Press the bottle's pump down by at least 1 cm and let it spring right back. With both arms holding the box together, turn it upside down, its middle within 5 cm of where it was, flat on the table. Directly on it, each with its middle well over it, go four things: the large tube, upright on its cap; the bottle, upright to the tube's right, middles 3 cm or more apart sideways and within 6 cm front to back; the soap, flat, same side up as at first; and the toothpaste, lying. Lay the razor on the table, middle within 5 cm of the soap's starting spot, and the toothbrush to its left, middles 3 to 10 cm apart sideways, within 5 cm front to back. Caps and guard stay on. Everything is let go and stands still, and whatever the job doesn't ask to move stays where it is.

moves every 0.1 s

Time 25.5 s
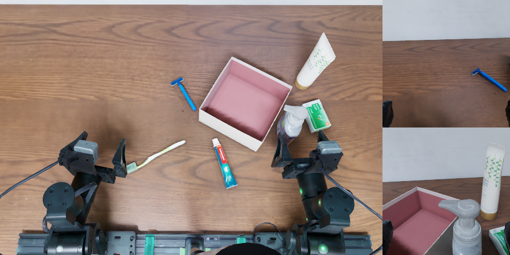C571 R565677311490509599599511509094 L451681308520517596598493481094

R503502497496500498500
R505505495492500495500
R509503490483498490495
R511495486477495485495
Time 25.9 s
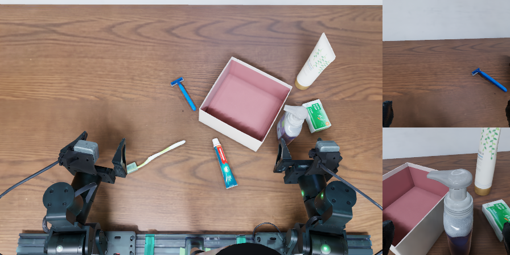C571 R568685308493531595599509504090 L451681308520517596598493481094

R511494488474490486495
R509497492474484488500
R503497504485485492500
R496493516497486494500
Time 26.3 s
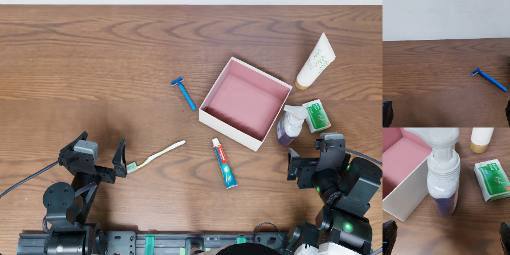C571 R573690305490561579599504510087 L451681308520517596598493481094

R494488515504490495500
R496486510505494497500
R497484507505496498500
R497483506505497498500
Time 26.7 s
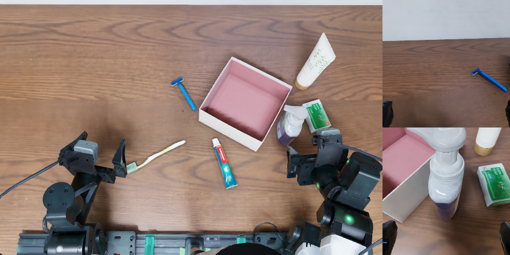C571 R572691307488561578599503513087 L451681308520517596598493481094

R497484506505497498500
R498484506505497498500
R499486505504498499500
R499491503503499499500
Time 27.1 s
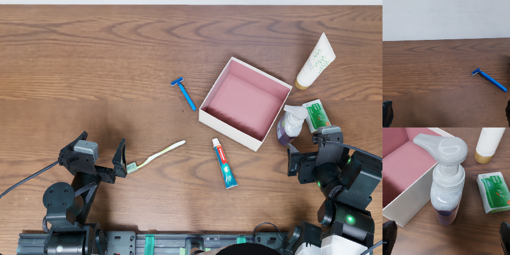C571 R572688308487559580599501515087 L451681308520517596598493481094

R499496501
hold
hold
hold
R500505508500499500500
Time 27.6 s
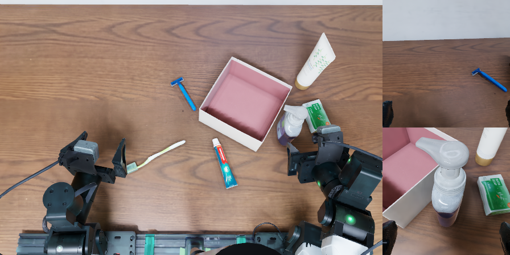C571 R571686309487557581599500516087 L451681308520517596598493481094

R500511516
R498521527498497501500
R496531533495497502500
R495534531493499503500
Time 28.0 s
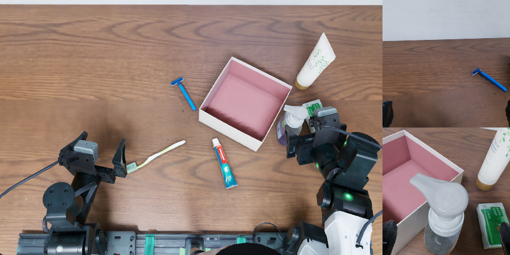C571 R570687321482553583597497523087 L451681308520517596598493481094

R494531526492501503500
R497521519494503502500
R499514517495504501500
R503505511497504500494
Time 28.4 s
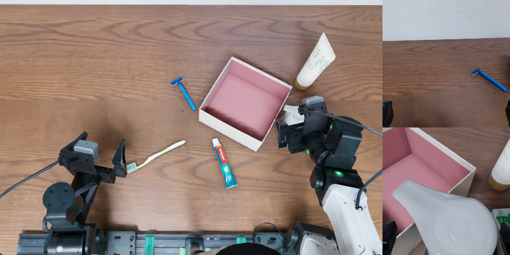C571 R567694328479557580597500525085 L451681308520517596598493481094

R504503505498504500494
R505503501499504500484
R504504500498503500486
R504504500498503500477
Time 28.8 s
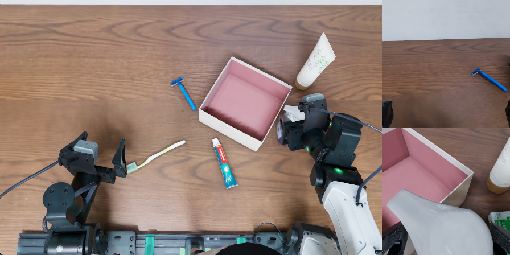C571 R568693329480557580597500524063 L451681308520517596598493481094

R504505500498503500483
R503504500498502500460
R502503499499502500460
R501502499499501500460
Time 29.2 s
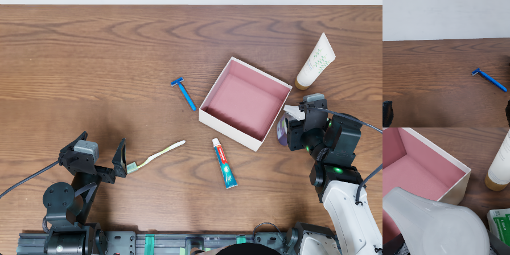C571 R568694329482558580597500522043 L451681308520517596598493481094

R500502499499500500460
R500501499500500501460
R500493499
R500486499
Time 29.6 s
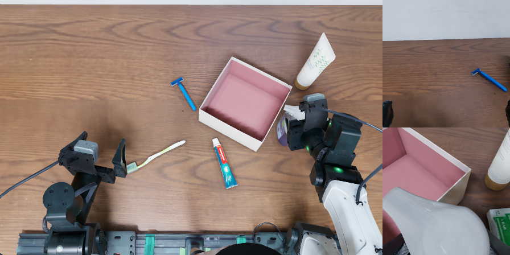C571 R568694329482559579598501522043 L451681308520517596598493481094

R500471499
R501457501
R501458505506500499490
R501461510510499498490
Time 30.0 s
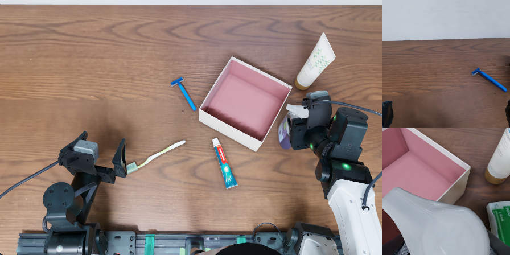C571 R569689328482563576598503521043 L451681308520517596598493481094

R501473507508499499490
R499481504506499499490
R499481504506499499490
R500480505507499499490
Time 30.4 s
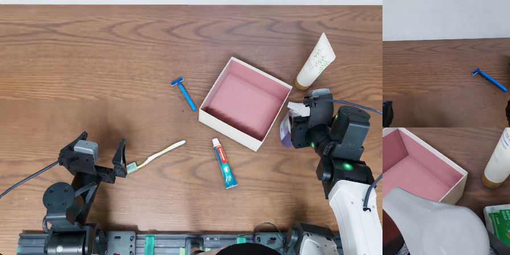C571 R569687328483562577598502521043 L451681308520517596598493481094

R499482505506499500490
R499488503504499500490
R499494502
R498497501
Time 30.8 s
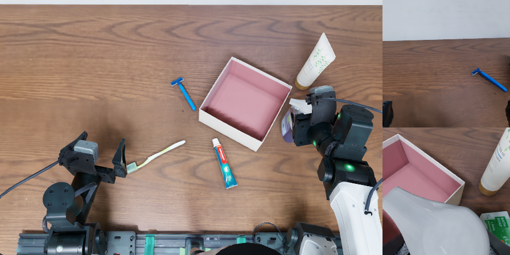C571 R569684329483559579598500521043 L451681308520517596598493481094

R499498501
R499498501
R499498501
hold
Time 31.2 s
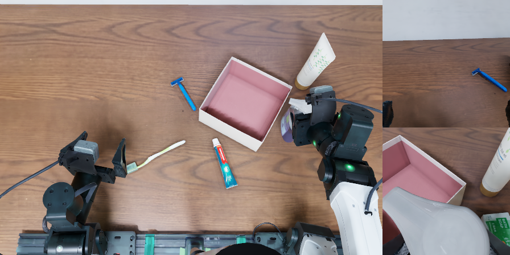C571 R569684329482559579598501521043 L451681308520517596598493481094

hold
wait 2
R508489503501502500490
R515478505501504500490
R532465511501509500490
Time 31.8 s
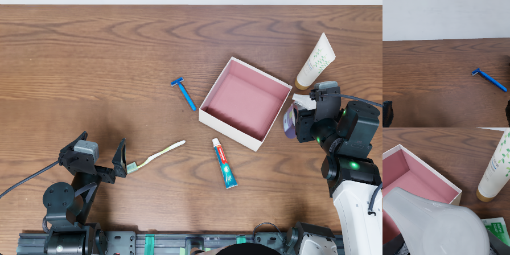C571 R571678331484557580598501519043 L451681308520517596598493481094

R548461514501514500490
R563470519500518500490
R569482520499521500490
R573500519496523501490
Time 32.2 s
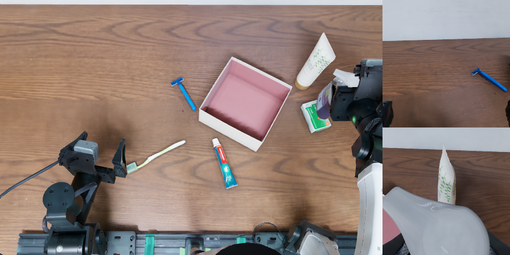C571 R590664338500553585600499500043 L451681308520517596598493481094

R575508519496525502490
R579518519497528502490
R579525518497529502490
R574541515496528502490
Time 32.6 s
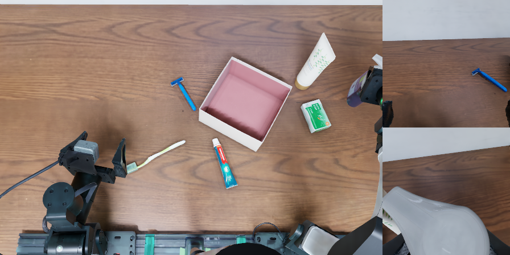C571 R614666346521552583597500476043 L451681308520517596598493481094

R569553512496528503490
R555560505495524503490
R542563499494521504490
R527558493493516504490
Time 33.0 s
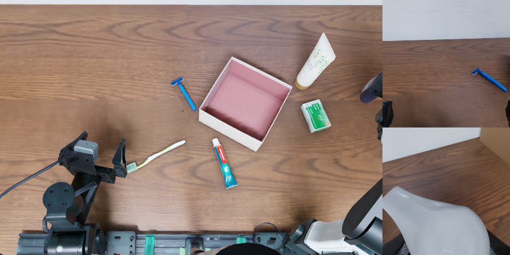C571 R629678353536551578591501457043 L451681308520517596598493481094

R516557488492512504490
R508555483491509505490
R505552482491507504490
R503543483492506504490
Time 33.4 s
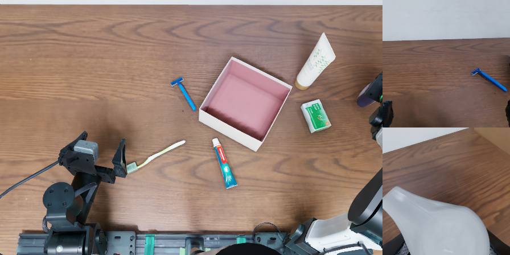C571 R631687353539552576589501454043 L451681308520517596598493481094

R503535484492505503490
R503530485493505503490
R503528485493505503490
R503528485493505503490
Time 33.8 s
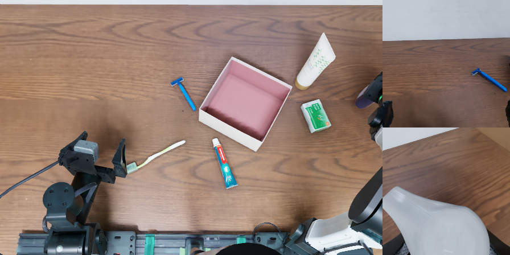C571 R631688352539553575588502453043 L451681308520517596598493481094

R503528485493505503490
R503525487494504502490
R503516491496503501490
R502506496
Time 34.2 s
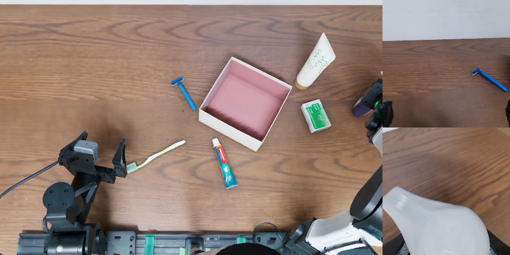C571 R632694349540557571587501450043 L451681308520517596598493481094

R501502498
R500502498
R500502498
R500502499
R500502499
R500502499
R500502499
R500502499
R500502499
R500502499
R500502499
R500502499
R500502499
R500502499
R500502499
hold
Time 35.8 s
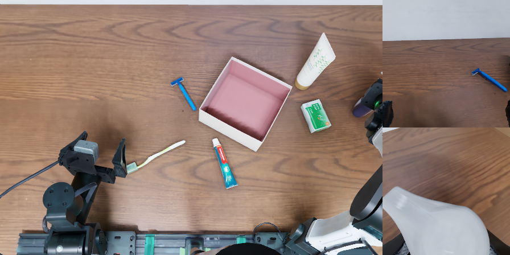C571 R632694349541557571586501450043 L451681308520517596598493481094

R500502499499500501540
R500501499499500500540
R498500498499500500534
R495500498
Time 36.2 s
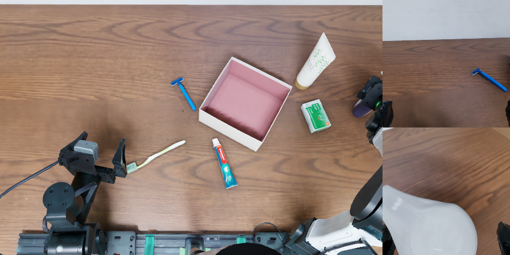C571 R633694348543558570585500448083 L451681308520517596598493481094

R490494492
R486486486502498500500
R480474477504498499500
R478464471505497498500
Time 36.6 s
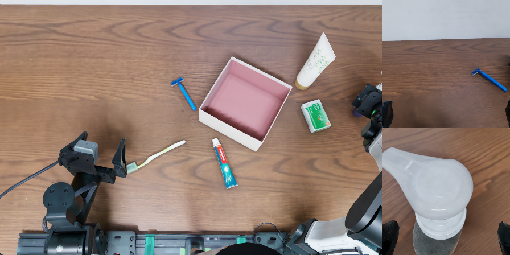C571 R629694341542560568585500448084 L451681308520517596598493481094

R475463466504498498500
R473466464504497499500
R477452474501498501473
R484437485499499503473
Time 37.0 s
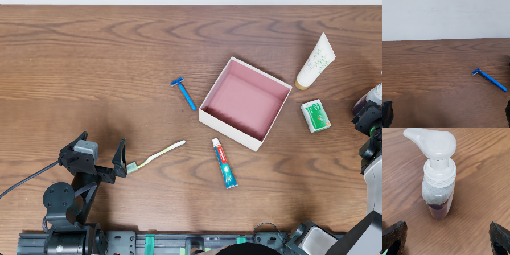C571 R621687327541565564585499447064 L451681308520517596598493481094

R503435518501499501460
R519436545505499498464
R519468546503499500463
R513497537500500502480
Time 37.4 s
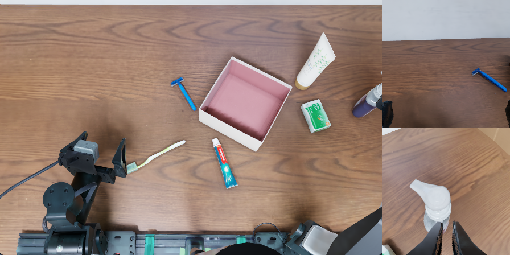C571 R627674335542566563584499445006 L451681308520517596598493481094

R503501523501499502495
R499491517503498500500
R497481514506498499500
R497479514506498499505
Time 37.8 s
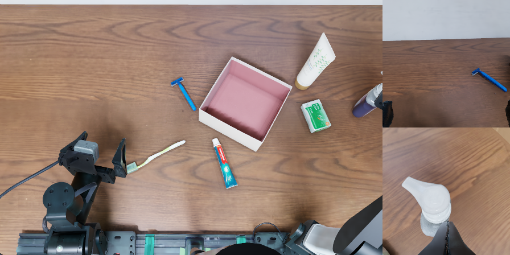C571 R629678337541568560583499445001 L451681308520517596598493481094

R496480514505498499505
R496481514505498499500
R496486510504498499500
R497495505
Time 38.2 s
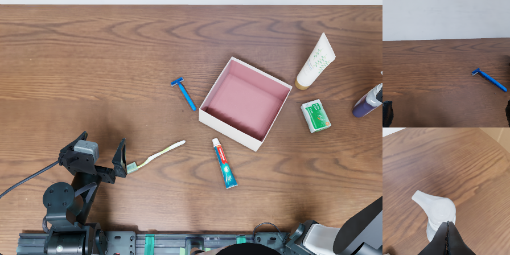C571 R628674340541565563584500446001 L451681308520517596598493481094

R498497503
R498497502
R499498502
R499498501
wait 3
R504504511
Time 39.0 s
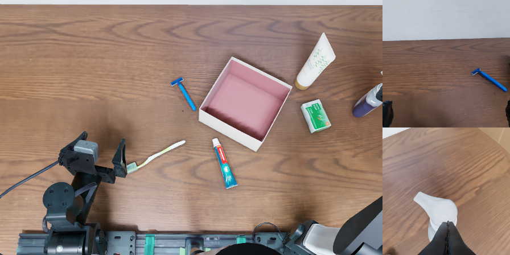C571 R628673341542565564584500446001 L451681308520517596598493481094

R508509521
R508521522
R506532514
R501543501494501504500
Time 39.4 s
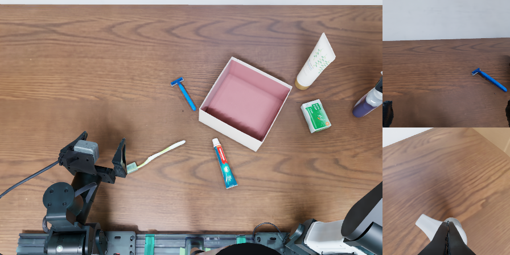C571 R631676348541562566585500447001 L451681308520517596598493481094

R495553491490501506500
R492560485488500507500
R491560483488500507500
R490560481487500508500
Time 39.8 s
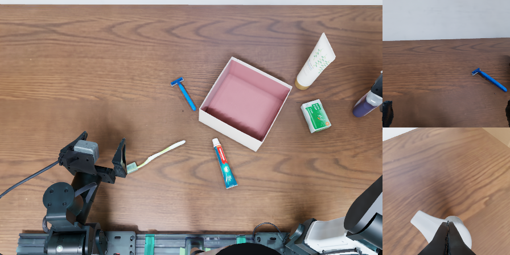C571 R631681349541563566585501447001 L451681308520517596598493481094

R488567478485501509500
R489564478485501509500
R489558478486501508500
R489554479486501508500
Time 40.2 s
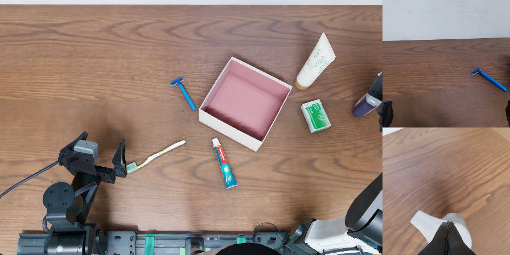C571 R631684349541564566585501447001 L451681308520517596598493481094

R489554479486501508500
R489554479486500508500
R489554479486500508500
R489554478486500508500
R489554478486501508500
R493529485491501505500 L504492503498502503500
R498504491496501502500 L507483506496504507500
R498486493498501500500 L520477518495509513500
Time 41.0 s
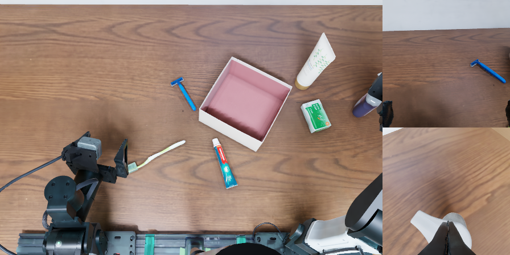C571 R631684349540564565585501447001 L453682309523525594597494478094

R499467494501501499500 L531467529497514519500
R490465495502498498500 L541476538494520525500
R481469496503495498500 L545480544494523530500
R461491501507483495500 L550480549496530533500
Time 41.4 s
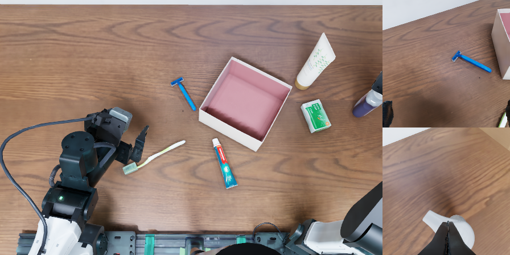C571 R627674349540561569586501449001 L467680321536546581589510455094

R445511504510473493500 L553480550497536533500
R431541497507463492500 L554486549498542531500
R425560491504457492500 L557487548500548528500
R426559483505453491500 L559496545501553523500
